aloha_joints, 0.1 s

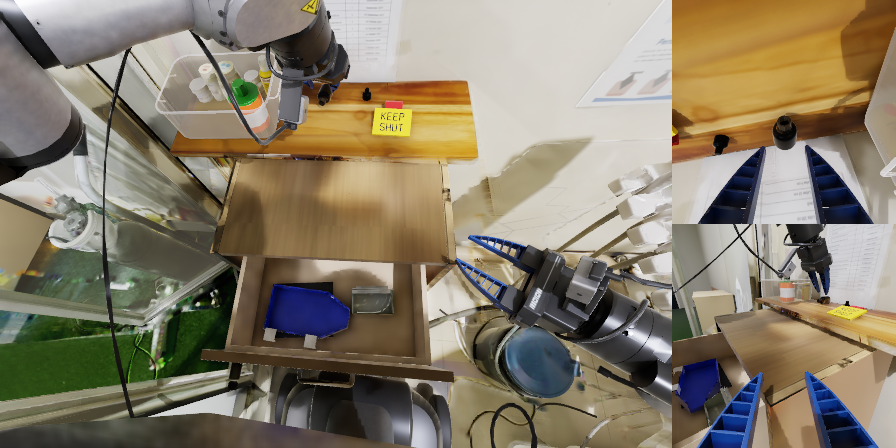R joints 18 -51 9 -103 30 -53 -29, 291 -165 -1, 49 87 -4, 87 -49 0, 42. L joints -103 40 -94 -61 -91 -58 52, 602 103 52, 45 -1 -89, 16 98 7, 39. Camera 135 -10 444, 39 13 -91, 10 -99 -9
[-1.805, 0.701, -1.640, -1.069, -1.580, -1.005, 0.906, 0.38, 0.316, -0.889, 0.151, -1.792, 0.530, -0.917, -0.512, 0.41]

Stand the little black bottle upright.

[-1.779, 0.668, -1.642, -1.011, -1.584, -0.978, 0.939, 0.39, 0.316, -0.889, 0.151, -1.792, 0.530, -0.917, -0.512, 0.41]
